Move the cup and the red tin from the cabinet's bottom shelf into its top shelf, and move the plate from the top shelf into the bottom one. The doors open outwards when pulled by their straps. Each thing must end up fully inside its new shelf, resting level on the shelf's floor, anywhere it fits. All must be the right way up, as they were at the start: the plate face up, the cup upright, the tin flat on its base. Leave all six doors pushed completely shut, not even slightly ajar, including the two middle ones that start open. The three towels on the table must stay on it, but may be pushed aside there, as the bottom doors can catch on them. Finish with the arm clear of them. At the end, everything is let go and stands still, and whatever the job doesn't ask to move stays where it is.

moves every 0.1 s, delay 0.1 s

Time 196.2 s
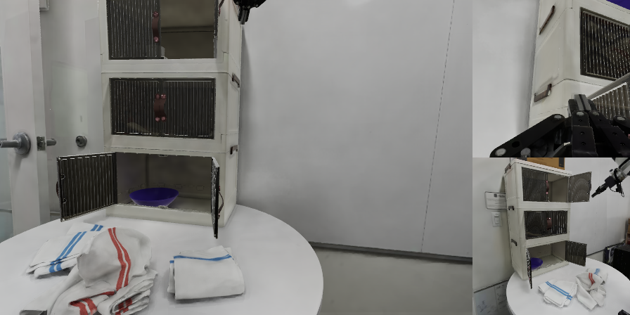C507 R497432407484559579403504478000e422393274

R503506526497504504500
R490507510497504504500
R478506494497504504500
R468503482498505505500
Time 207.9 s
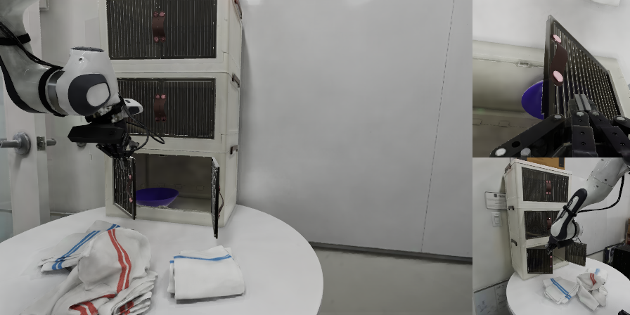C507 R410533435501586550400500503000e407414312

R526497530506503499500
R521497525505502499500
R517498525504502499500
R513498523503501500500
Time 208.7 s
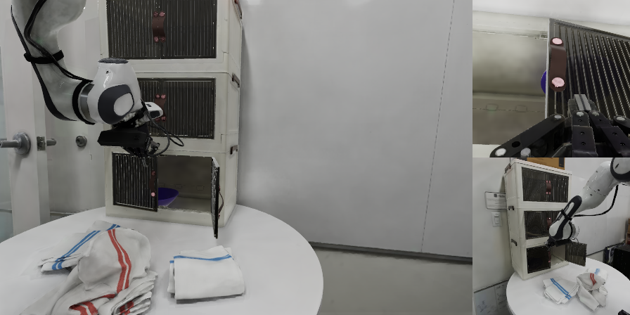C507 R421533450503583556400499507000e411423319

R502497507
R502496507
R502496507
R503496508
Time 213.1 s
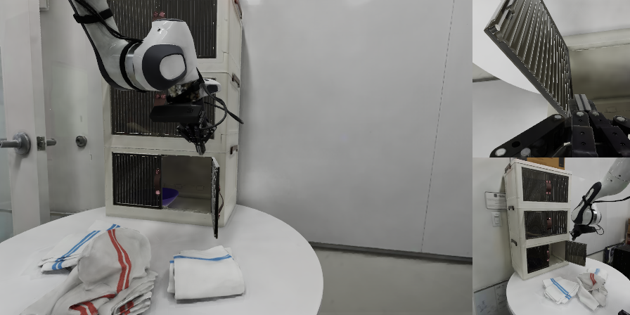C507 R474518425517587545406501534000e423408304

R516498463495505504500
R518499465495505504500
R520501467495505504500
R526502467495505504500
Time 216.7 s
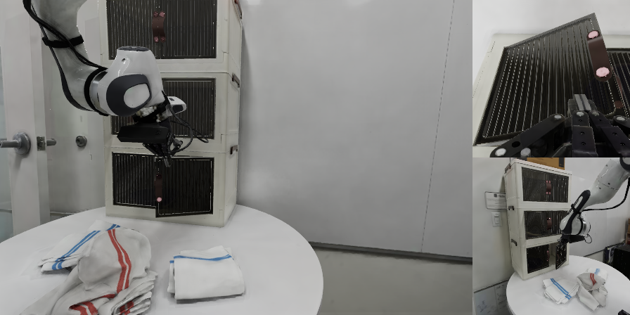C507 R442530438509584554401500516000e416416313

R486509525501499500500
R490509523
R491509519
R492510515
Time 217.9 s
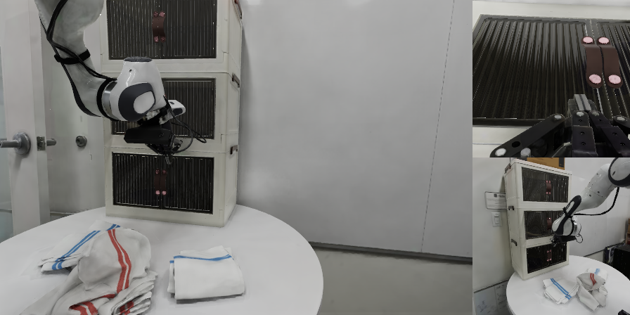C507 R439530452509583555401501514000e414424320

R494508503
R494508503
R494508503
R494508503
R494507503
R494507503
R494507503
R494507503
R494507503
R494507503
R494507503
R494507503
R494507503
R494507503
R492495487502501501522
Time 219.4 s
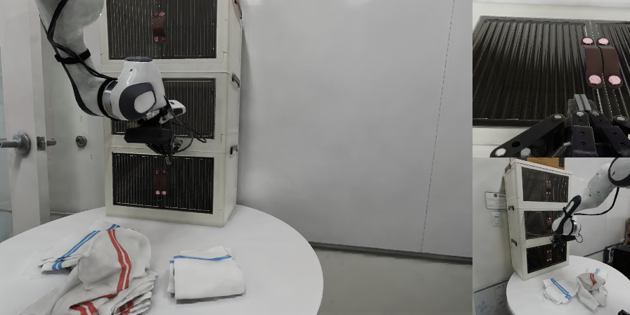C507 R439530452509583555401501514000e414424319

R490482471504501501522
R487470456506501500540
R484461440506500501531
R481458427505500501540
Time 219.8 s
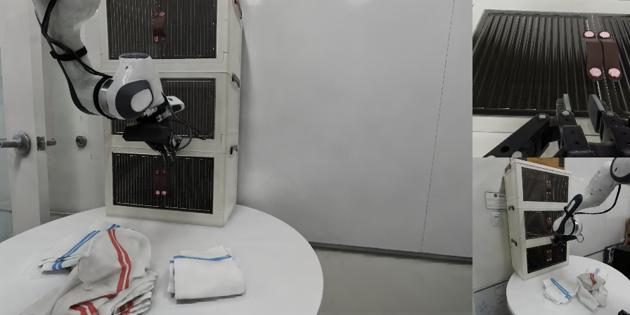C507 R440524449511579560401502516032e414419316

R482469435503499502533
R481470431502499501524
R481470429503498501536
R481466424504498500527
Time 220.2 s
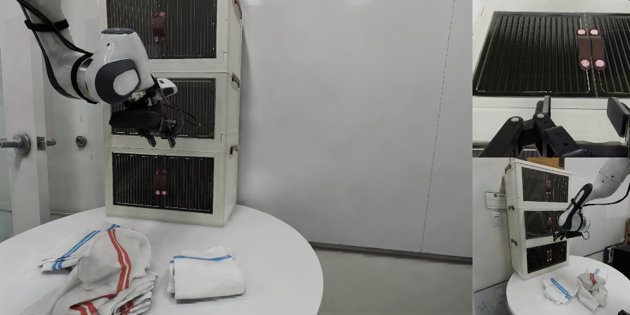C507 R437513437511576564401500517069e415408305

R483475435502498500518
R487485448500498499509
R488495462
R488501473
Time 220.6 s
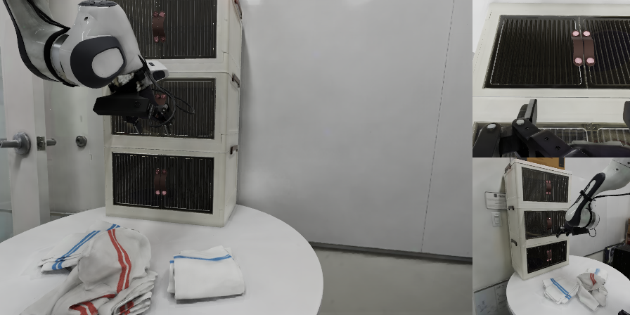C507 R436506426511574566401500516087e416401295

R489505478
R490505480
R492505482
R495504485
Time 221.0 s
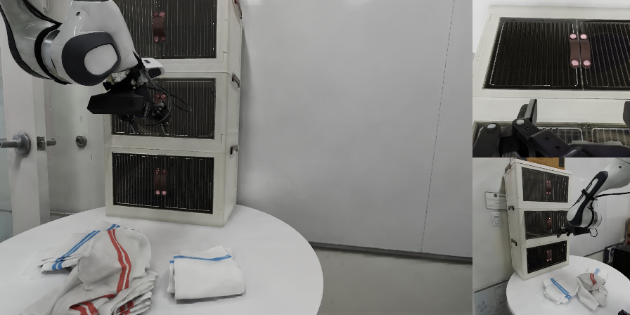C507 R434506424510574567401500515087e415399293

R498503489
R500502494
R500502498
hold
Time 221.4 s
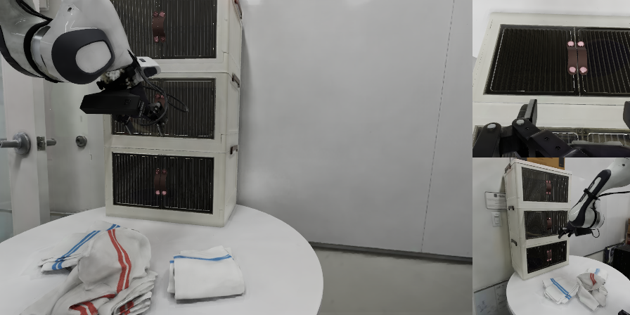C507 R433507420510575566401500515087e415398291

R500501503
R500501503
R500501503
R500501503
R500501503
R500501503
R500501503
R500501503
R500501503
R500501503
R500501503
R500500503
R500500502
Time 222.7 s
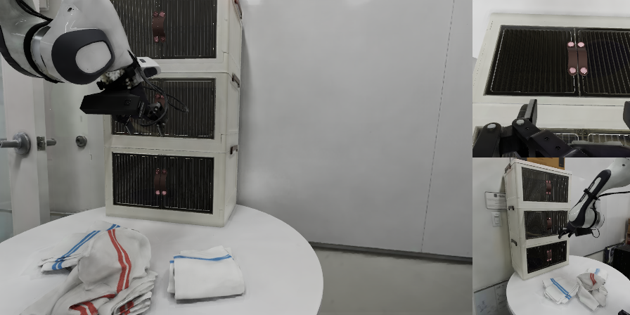C507 R433507421510575566401500515087e415398291

hold
hold
hold
hold
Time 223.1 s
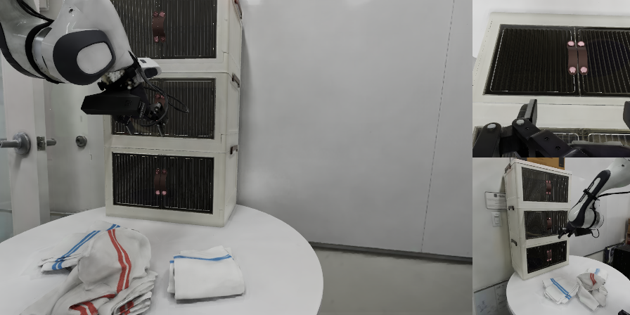C507 R433507421510575566401500515087e415399292

hold
hold
hold
hold
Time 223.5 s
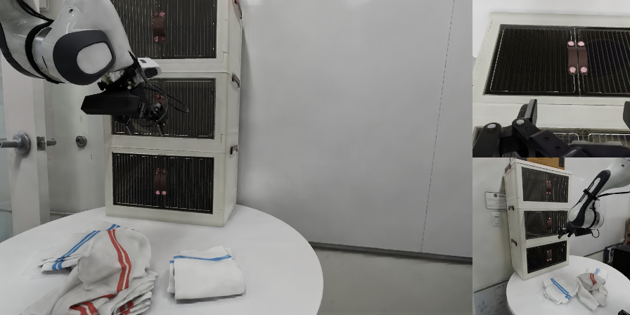C507 R433507421510575566401500515087e415399292

done
